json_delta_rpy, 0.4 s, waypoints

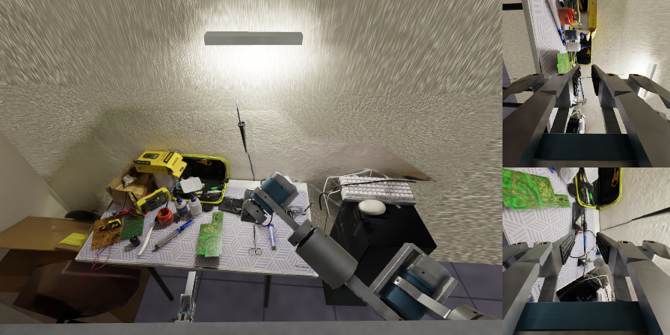R 586 23 270, 66 7 -75, 75 -17 64, 38. L 365 201 161, 100 3 -8, 8 0 100, 19. Base. Camera 48 3 953, 73 0 -69, -1 -100 -1

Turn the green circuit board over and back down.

{"right": {"position": {"x": 0.1, "y": -0.1, "z": 0.0}, "grip": 0.40}, "left": {"position": {"x": -0.2, "y": 0.0, "z": -0.2}, "rotation": {"roll": 0.1, "pitch": 0.0, "yaw": 0.0}, "grip": 0.19}, "base": {"forward": 18.4, "left": -6.4, "turn_left": 0.1}}
